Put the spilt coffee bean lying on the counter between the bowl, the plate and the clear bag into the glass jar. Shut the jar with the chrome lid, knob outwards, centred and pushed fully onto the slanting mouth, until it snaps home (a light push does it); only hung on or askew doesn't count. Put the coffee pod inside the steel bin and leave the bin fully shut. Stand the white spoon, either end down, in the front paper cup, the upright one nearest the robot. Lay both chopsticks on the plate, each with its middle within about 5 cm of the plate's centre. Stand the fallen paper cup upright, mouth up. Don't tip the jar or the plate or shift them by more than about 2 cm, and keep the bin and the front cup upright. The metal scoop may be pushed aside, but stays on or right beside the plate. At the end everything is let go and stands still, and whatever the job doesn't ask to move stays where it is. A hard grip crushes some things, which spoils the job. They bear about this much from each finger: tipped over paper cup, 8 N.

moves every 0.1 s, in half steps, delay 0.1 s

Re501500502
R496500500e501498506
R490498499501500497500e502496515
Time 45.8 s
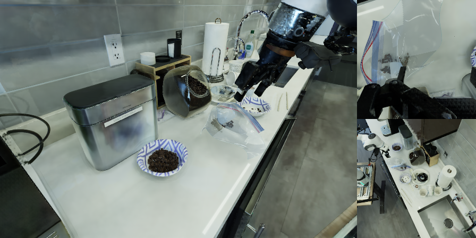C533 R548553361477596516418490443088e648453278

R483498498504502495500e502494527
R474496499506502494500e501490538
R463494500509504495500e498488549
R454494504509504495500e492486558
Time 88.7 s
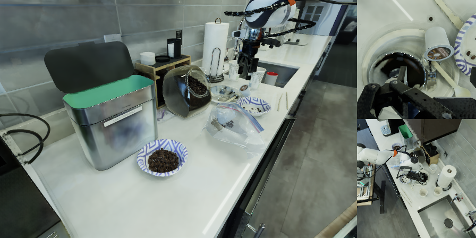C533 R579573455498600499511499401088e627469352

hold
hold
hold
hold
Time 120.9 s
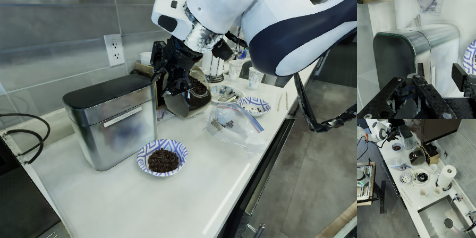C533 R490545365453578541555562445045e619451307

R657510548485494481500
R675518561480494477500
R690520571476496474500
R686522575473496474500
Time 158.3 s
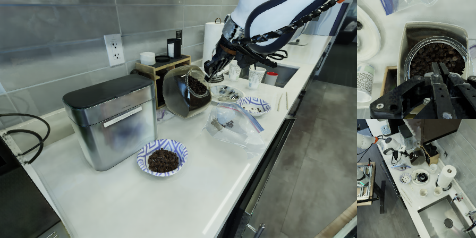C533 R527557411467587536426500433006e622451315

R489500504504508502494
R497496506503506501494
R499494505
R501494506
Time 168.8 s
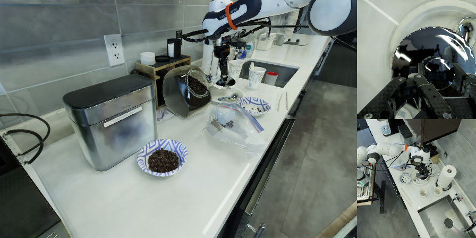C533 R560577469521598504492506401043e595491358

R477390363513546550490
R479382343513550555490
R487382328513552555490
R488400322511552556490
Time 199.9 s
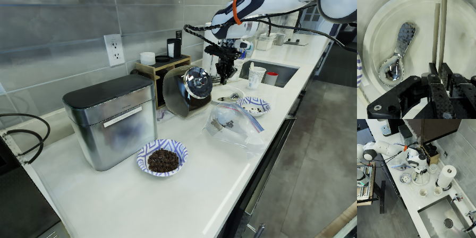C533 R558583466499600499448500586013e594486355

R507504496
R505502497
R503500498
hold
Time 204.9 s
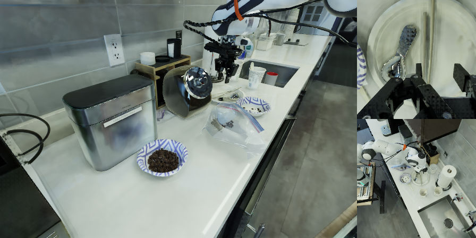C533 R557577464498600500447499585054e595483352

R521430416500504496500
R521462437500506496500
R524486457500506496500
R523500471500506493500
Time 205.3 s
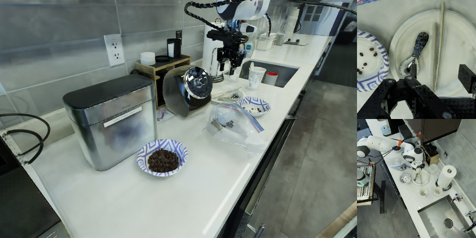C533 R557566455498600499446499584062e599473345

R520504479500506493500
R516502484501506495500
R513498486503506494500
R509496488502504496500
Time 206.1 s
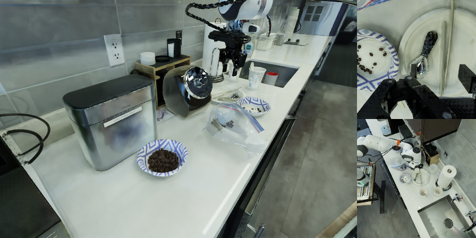C533 R559566452500600499449501586062e600470342

hold
R498502504
R498500504
R498500504
R498500504
R498500504
R498500504
R498500504
R498500504
R498500504
R498500504
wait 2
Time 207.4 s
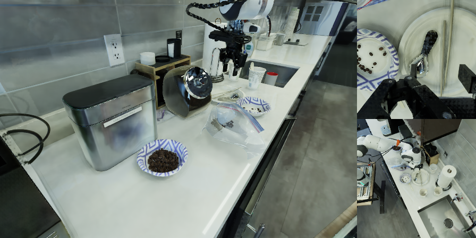C533 R560566452500600500449500586062e600470342

hold
R498504501
R500504500
hold
hold
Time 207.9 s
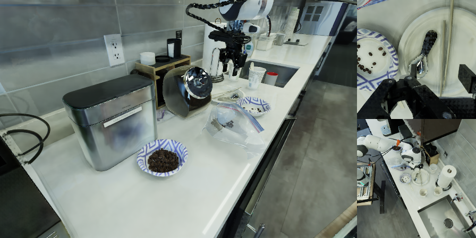C533 R560566452500600500449500586062e600470342

done
